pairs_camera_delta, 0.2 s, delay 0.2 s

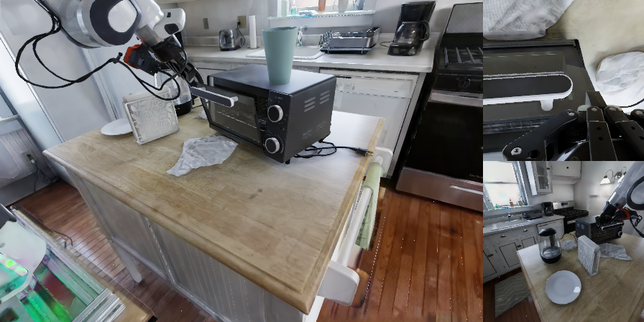R -157 -245 746, 36 47 81, -69 -45 57, 1. Camera 391, -8 -83 -55

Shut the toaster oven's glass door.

position x=+31 y=-12 z=+25 rotation rx=-1.5 ry=-0.1 rz=-0.5 grip=+1
